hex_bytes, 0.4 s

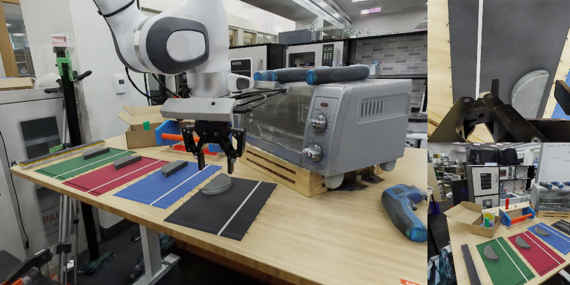R -7 225 574, 2 99 11, -93 -3 37, 62. Camera 305, -1 28 96, 100 5 0

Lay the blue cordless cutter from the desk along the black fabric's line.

8B55367E27FB7877C841A
